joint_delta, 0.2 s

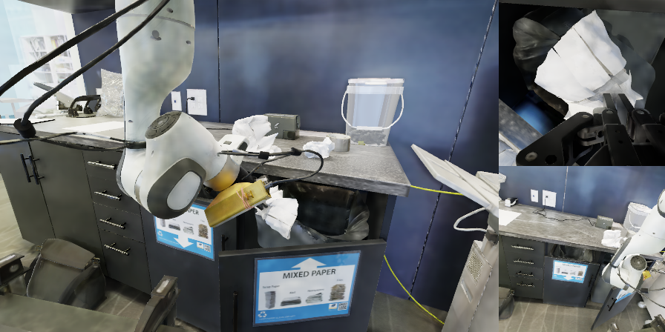R joints -1 58 1 -124 33 230 -50, 590 -139 -75, 60 -41 -69, -8 82 -56, 11. Camera 14 -229 226, 93 20 -32, 22 -98 2

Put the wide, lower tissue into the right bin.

R504546494562501519506489
